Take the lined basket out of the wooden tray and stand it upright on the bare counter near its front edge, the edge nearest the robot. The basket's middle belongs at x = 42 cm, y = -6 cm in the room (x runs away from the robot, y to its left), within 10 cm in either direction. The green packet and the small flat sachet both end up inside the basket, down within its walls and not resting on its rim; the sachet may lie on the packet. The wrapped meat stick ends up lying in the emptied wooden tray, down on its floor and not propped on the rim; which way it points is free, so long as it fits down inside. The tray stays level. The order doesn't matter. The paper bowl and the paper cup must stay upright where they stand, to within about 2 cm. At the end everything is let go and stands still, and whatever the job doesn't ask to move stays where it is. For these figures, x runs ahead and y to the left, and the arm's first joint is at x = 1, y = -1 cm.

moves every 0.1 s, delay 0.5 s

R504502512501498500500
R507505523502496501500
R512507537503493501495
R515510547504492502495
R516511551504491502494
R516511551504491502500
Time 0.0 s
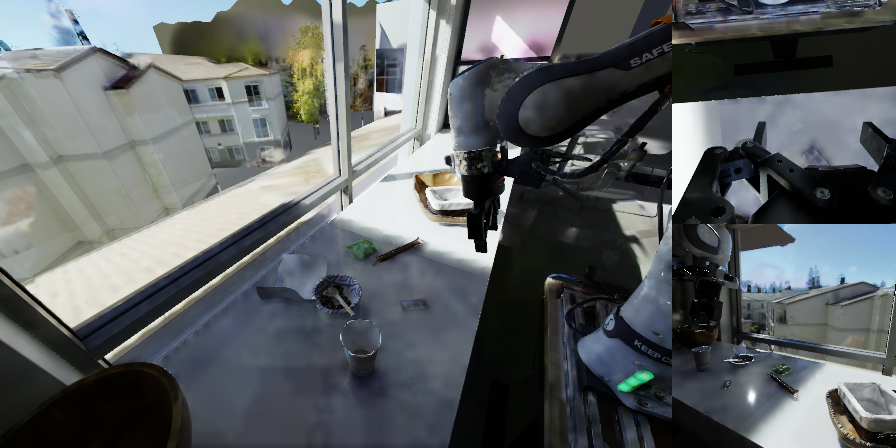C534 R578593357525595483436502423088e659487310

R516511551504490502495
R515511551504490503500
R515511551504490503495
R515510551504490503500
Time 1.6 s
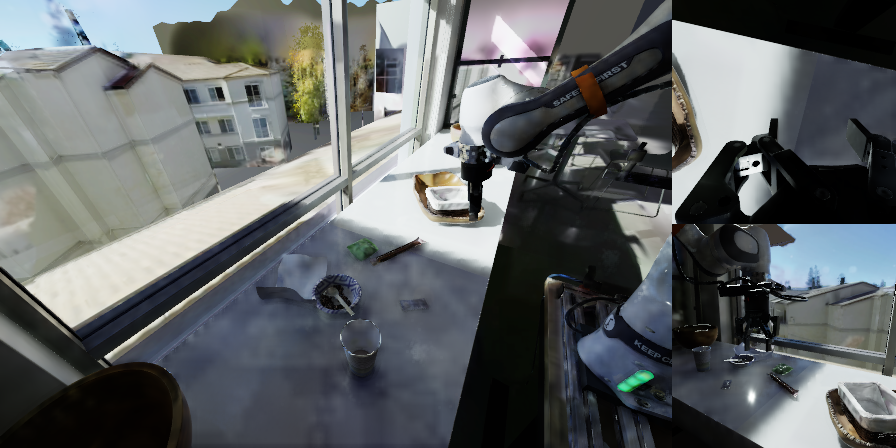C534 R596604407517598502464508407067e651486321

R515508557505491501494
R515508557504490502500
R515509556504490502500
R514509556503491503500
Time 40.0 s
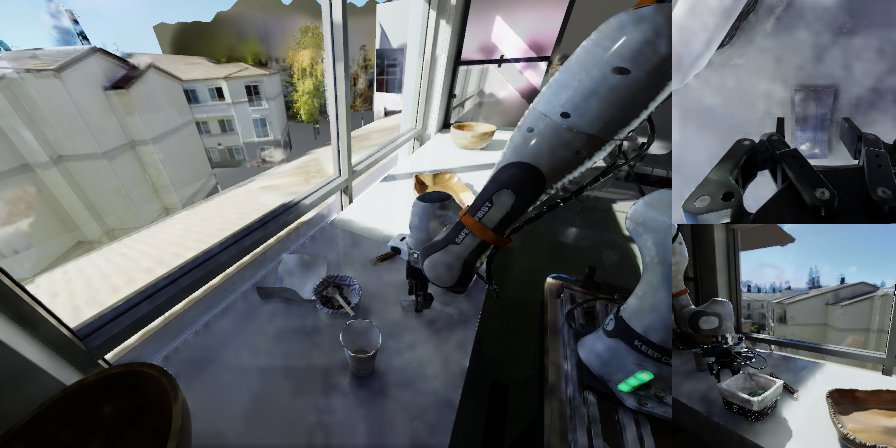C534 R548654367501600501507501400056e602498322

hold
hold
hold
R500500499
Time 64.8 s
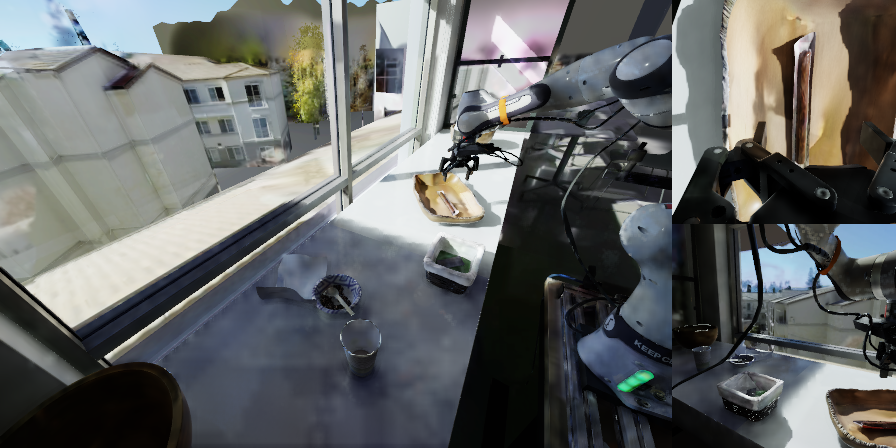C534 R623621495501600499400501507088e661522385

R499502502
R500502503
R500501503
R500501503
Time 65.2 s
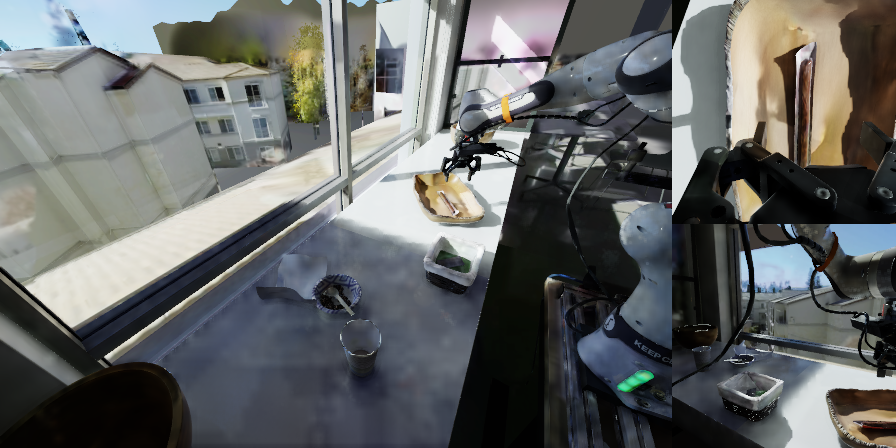C534 R623620492500600499400500507088e661520384

R500501502
R500501502
R500501502
R500501502
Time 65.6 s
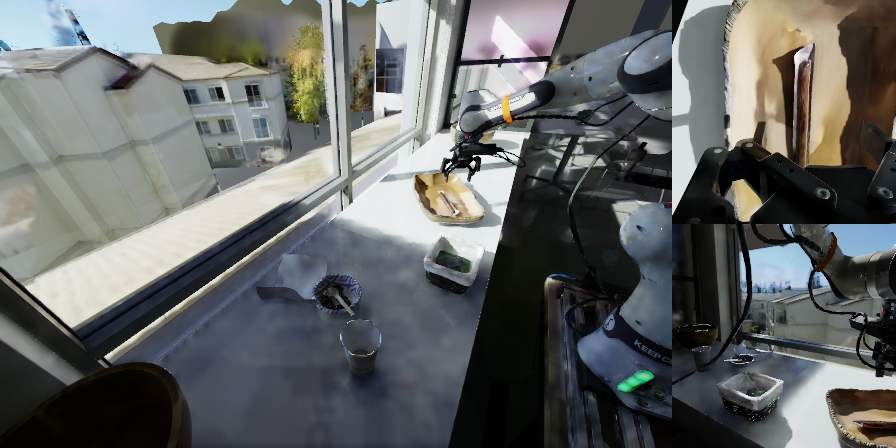C534 R623620492500600499400500507088e661520384

R500501502
R499501502
R499501502
R499501502
R499501502
R499501502
R499501502
R499501502
R499501502
hold
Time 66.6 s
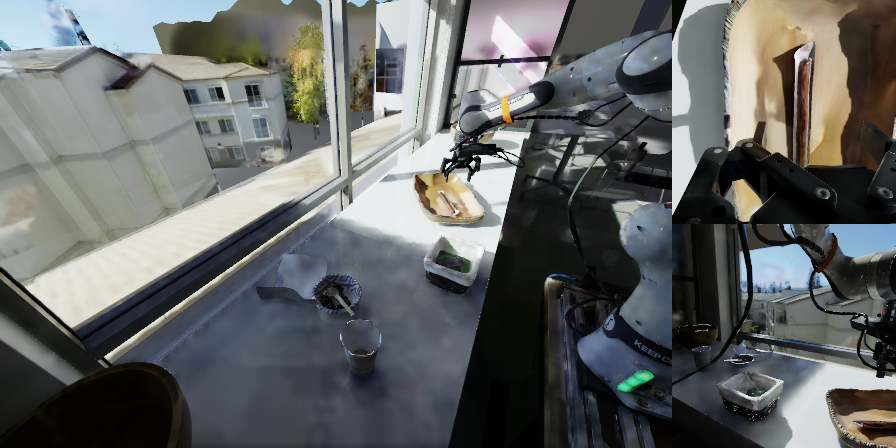C534 R623620493500600499400500507088e661520384

done
